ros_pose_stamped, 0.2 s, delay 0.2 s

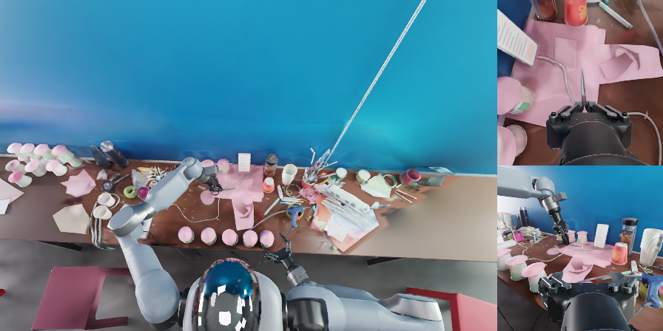R 276 -139 144, 80 50 -34, 53 -85 0, 94. L 554 134 57, 4 -37 -93, -99 -10 0, 13. Camera 46 -36 1277, 48 1 -88, 4 -100 1
right_pose: {position: {x: 0.2760, y: -0.1389, z: 0.1439}, orientation: {x: -0.788, y: -0.224, z: -0.551, w: 0.159}}
right_gripper: {position: 0.0936}
left_pose: {position: {x: 0.5541, y: 0.1339, z: 0.0570}, orientation: {x: 0.729, y: -0.657, z: 0.141, w: 0.129}}
left_gripper: {position: 0.0130}

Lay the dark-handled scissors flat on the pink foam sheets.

right_pose: {position: {x: 0.2760, y: -0.1388, z: 0.1438}, orientation: {x: -0.788, y: -0.224, z: -0.551, w: 0.160}}
right_gripper: {position: 0.0941}
left_pose: {position: {x: 0.5937, y: 0.0566, z: 0.0334}, orientation: {x: 0.784, y: -0.590, z: 0.154, w: 0.117}}
left_gripper: {position: 0.0000}
